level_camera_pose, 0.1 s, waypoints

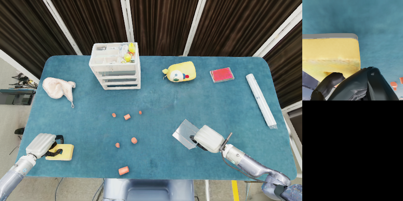R 207 773 83, -41 86 -32, -73 -10 68, 2, tips -19 101 98, -42 111 127, -38 81 81, -50 80 68, -57 81 48. L -428 802 70, 56 82 -8, 8 3 100, 13, tips 12 95 109, 35 112 138, 32 78 86, 43 79 71, 57 78 60. Camera 858, 0 93 36, 100 0 0
R552693271459586468427490568002t500500500i500500500m500500500r500500500l500500500 L393701268556582492508503600013t500500500i500500500m500500500r500500500l500500500

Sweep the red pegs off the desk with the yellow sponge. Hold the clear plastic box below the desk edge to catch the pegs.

R544693261464586462418491557000 L399701276556582493509502600000t500500501
